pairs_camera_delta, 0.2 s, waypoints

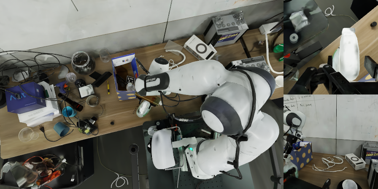R 20 63 1084, -22 65 73, -90 -43 12, 63. Camera 1309, 0 -25 -97

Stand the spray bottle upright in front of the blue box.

position x=+1 y=-5 z=-9 rotation rx=-0.3 ry=-0.2 rz=+0.3 grip=+26
